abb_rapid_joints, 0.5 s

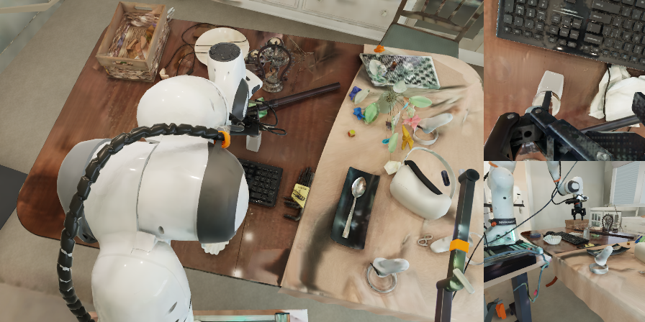R joints -7 20 -2 -120 -2 143 -5, 584 -101 172, 2 -4 -100, 5 100 -4, 87. Camera 34 -129 1065, 45 1 -89, 0 -100 0
MoveAbsJ [-7.3,19.5,-2.1,-120.0,-1.9,142.7,-5.4], vmax, fine, tool0;
g_MoveTo 86.7;

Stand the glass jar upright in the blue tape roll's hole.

MoveAbsJ [-10.8,28.6,-4.0,-104.3,2.5,134.3,0.1], vmax, fine, tool0;
